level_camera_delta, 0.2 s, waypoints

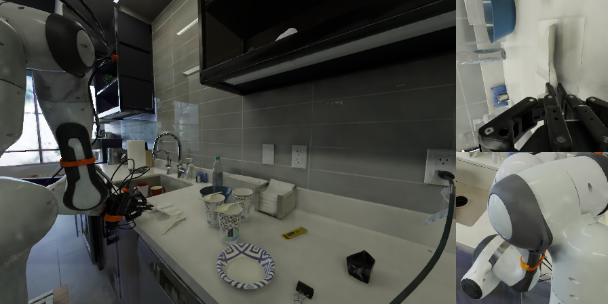R -358 324 721, 60 39 70, -29 92 -27, 9. Camera 364, 0 10 100, 100 0 0

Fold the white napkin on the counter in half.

R500489511505500497491
